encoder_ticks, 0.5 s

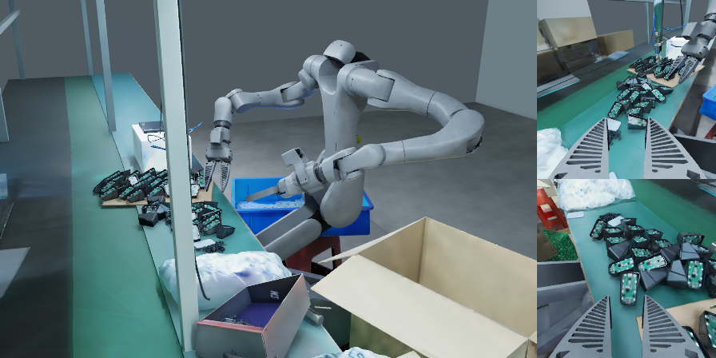R joints -114 -60 21 -127 22 -41 57, 393 -225 68, 30 57 -77, 88 -47 0, 53. L joints 158 54 -44 -144 -39 12 -25, 359 155 172, 60 -66 -46, -78 -61 -13, 63. Camera 883 1682 818, -33 -88 -34, -94 35 0
749,1362,2286,600,2301,1580,2696,53,3845,2657,1545,406,1603,2184,1761,63

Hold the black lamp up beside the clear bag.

798,1407,2173,596,2285,1547,2590,45,3845,2657,1545,406,1603,2184,1761,64
